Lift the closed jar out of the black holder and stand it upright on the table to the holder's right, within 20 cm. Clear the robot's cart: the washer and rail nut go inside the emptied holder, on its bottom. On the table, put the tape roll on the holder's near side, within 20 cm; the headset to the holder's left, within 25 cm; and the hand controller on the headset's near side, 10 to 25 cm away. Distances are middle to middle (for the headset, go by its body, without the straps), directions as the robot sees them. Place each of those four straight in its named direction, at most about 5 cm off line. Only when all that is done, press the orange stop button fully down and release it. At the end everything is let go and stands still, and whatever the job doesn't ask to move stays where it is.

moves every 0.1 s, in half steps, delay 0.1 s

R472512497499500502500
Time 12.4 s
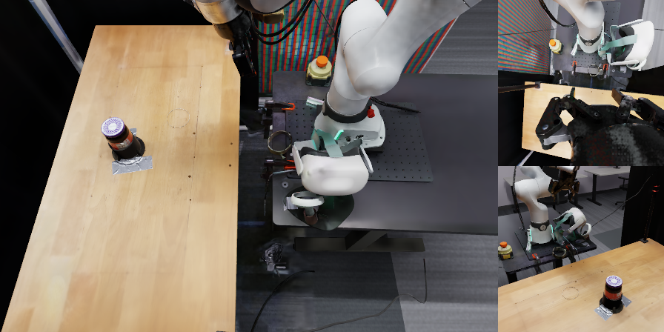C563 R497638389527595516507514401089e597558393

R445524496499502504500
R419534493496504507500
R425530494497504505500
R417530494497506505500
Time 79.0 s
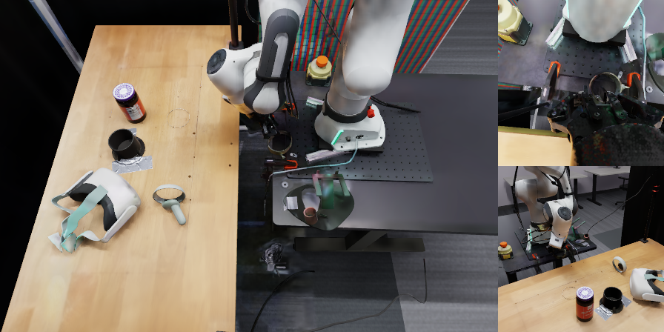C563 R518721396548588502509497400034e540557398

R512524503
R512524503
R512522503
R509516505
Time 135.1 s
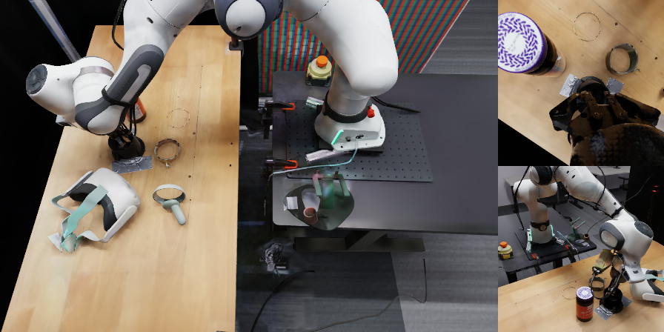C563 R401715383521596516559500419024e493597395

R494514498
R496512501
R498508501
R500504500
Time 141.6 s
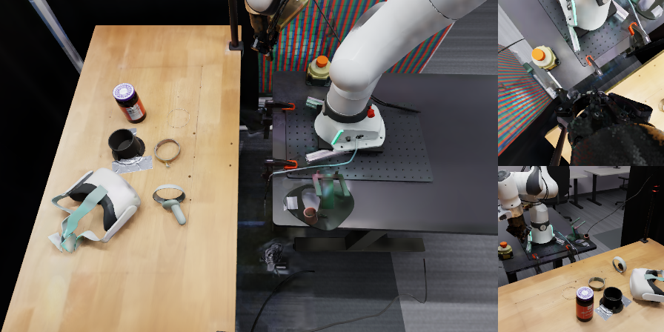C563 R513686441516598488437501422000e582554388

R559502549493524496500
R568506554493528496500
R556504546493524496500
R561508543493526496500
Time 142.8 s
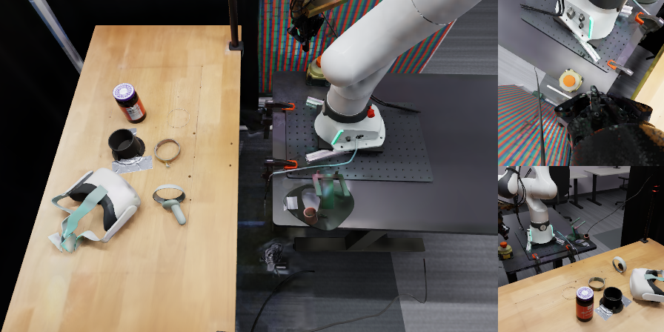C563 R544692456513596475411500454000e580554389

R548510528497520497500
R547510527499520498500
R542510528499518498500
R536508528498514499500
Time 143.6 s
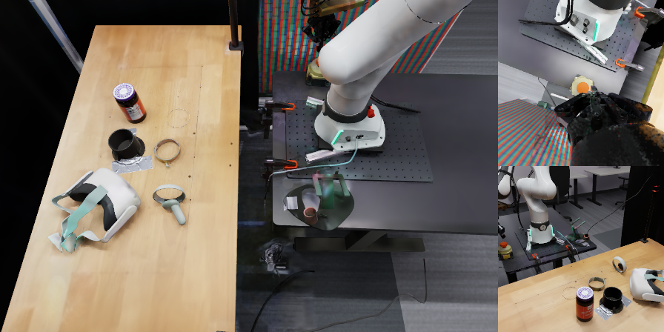C563 R555694458510595471405500468000e579554390

R525504530501510498500
R521502529501508498500
R517500528
R511498528
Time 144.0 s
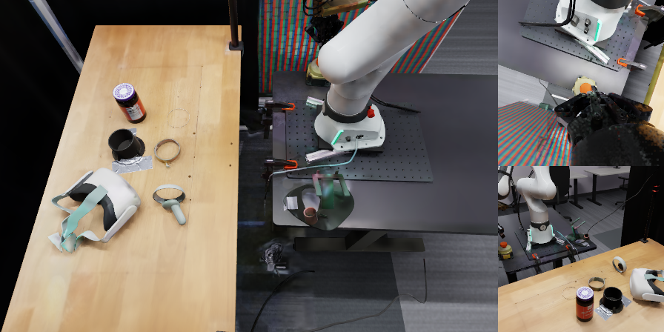C563 R557695458509595471404500471000e579554390

R509498527
R509498527
R509498527
R508498523
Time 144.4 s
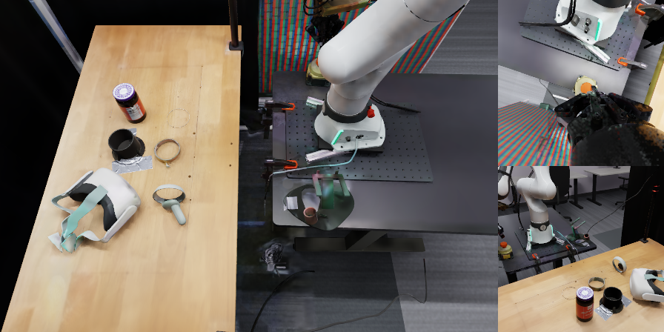C563 R558695460509595471404500472000e579554391

R506500516
R502500509
hold
hold
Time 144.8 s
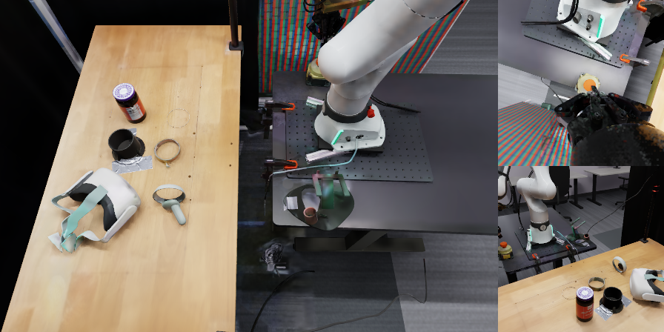C563 R559695462509595471404501473000e578553393

R497500497
R497500497
R497500497
R497498497
hold
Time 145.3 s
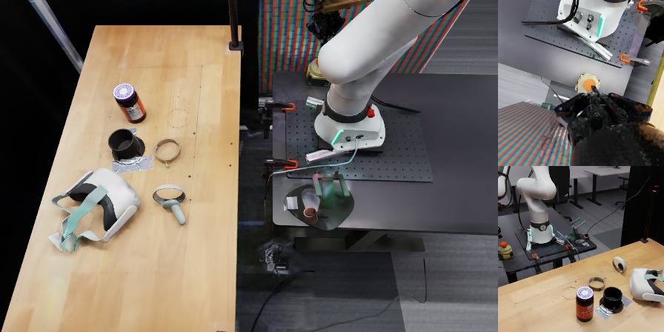C563 R559695462510595471404501473000e578553394

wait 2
R500512492
R503524488
R505536483
R506544479
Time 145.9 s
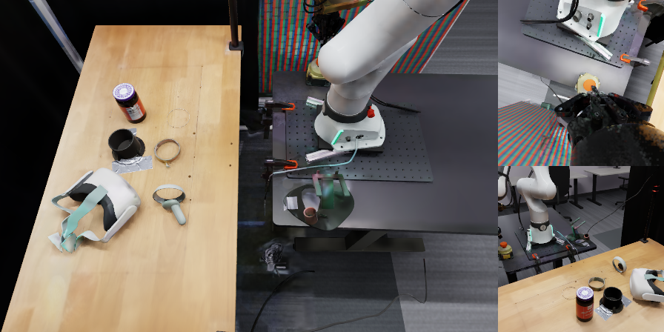C563 R559697461509595471404500473000e577553394

R507538483
R506534485
R507532489
R506530491
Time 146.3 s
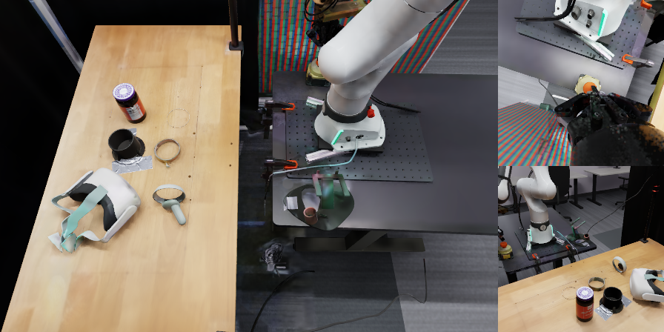C563 R559701460508595471404500473000e576553396

R506524491
R504520493
R503520495
R503520497
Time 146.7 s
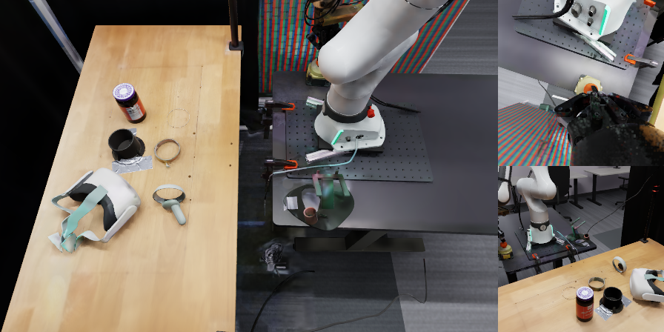C563 R559703459509595471404500473000e575553399

R503520495
R502520494
R502520494
R502518494
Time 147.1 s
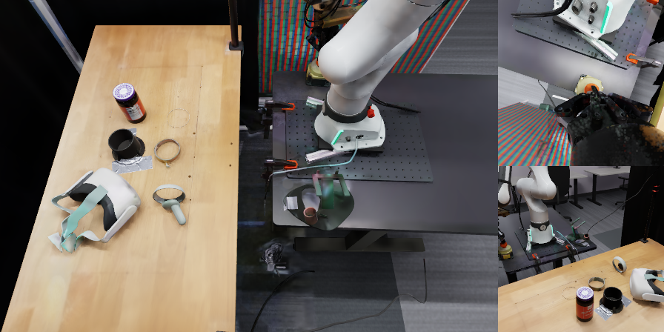C563 R560705459509595471404501472000e574553401

R502514494
R500512494
R500510494
R500510494
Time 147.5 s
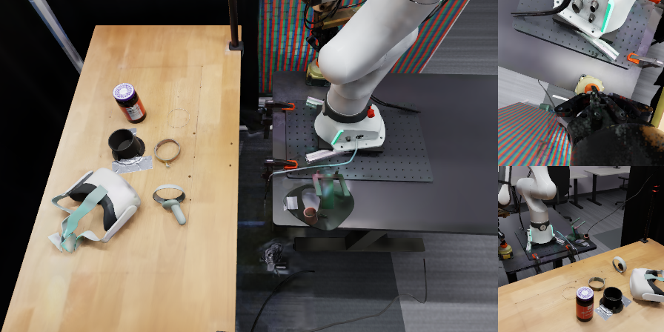C563 R560706459509595472404501472000e573553402

R500510494
R500508494
R499506496
R499506496
R499506496
R499506496
R500506494
R499506496
R499506496
R499506496
R499506496
R498484499
R497464503
R494424515498502501540
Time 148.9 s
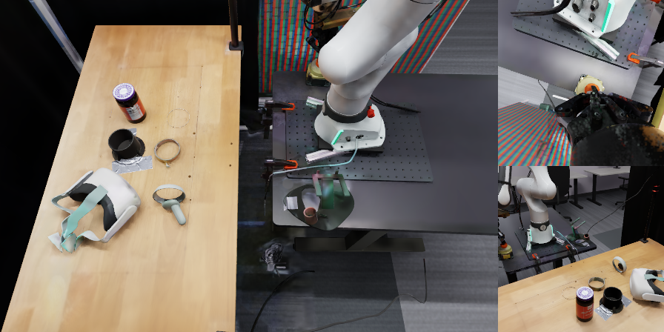C563 R560706459509595472404501472000e574553401

R491388527498502501540
R485356539499502502540
R482338543502502501540
R486374527502502501540
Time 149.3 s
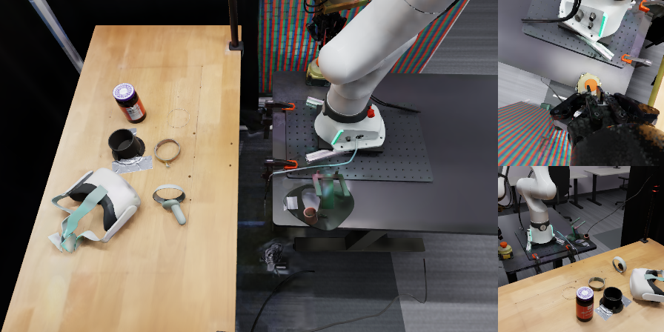C563 R559694463509595470404501471026e578553395

R489418511500504500540
R493458496498504499540
R494478490496504499540
R494484490497504497533
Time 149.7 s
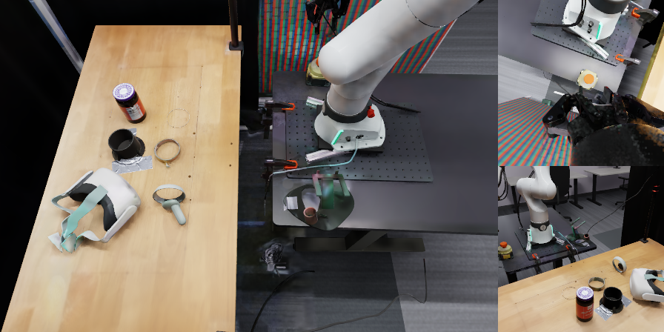C563 R558683467509596472404500471061e582554388

R494484492497504497524
R495484495498504499515
R496486499500504500507
R500490500
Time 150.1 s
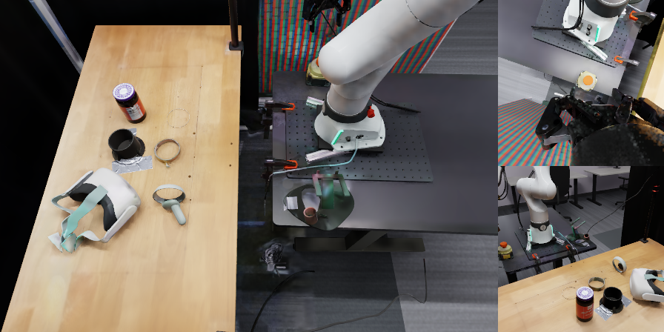C563 R557682466510595470404501471089e581554387

R500496500
R502500499
hold
hold
